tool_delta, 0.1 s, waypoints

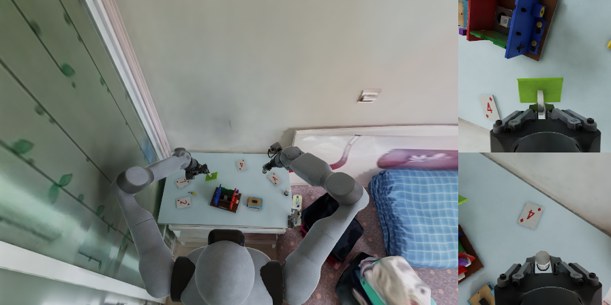R 188 1217 730, -28 89 36, 79 0 61, 25. L -148 1293 734, 38 89 24, -92 40 -4, 10. Camera 1396, -1 83 56, 100 2 0

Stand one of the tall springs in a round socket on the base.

R506417503512501479485 L494482491507508475490
